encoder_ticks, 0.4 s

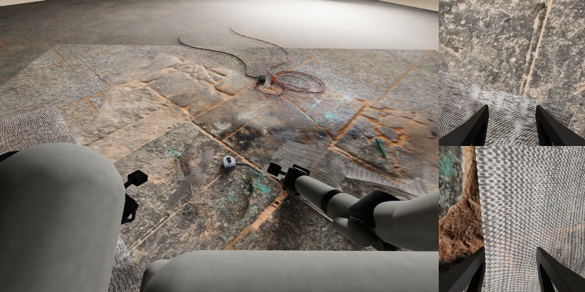R joints -18 10 -29 -49 -35 39 -11, 569 -259 29, 47 -31 -82, 69 -44 57, 47. L joints -8 73 -31 -115 42 59 -12, 371 335 132, 7 -5 -100, -54 -84 0, 45. Torso joints 29. Base. Camera 62 62 755, 70 -1 -72, 0 -100 2
1839,2156,1717,1495,1651,2492,1921,47,1953,2874,1691,745,2526,2715,1916,45,29,0,0,2048

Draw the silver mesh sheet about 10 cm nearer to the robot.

1839,2153,1719,1497,1648,2490,1922,30,1953,2874,1691,745,2526,2715,1916,46,29,0,0,2048
